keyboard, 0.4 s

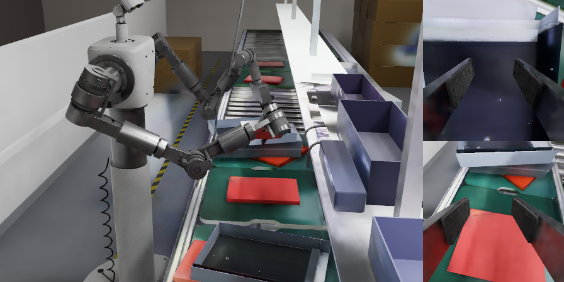R 175 663 1806, -8 65 76, 99 0 11, 53. L 270 681 2199, 31 95 -2, 18 -8 -98, 50. Camera 872, 0 34 94, 100 0 0

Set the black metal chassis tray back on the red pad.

R> x2 L> a11 f11 w125 i6 q1 l6
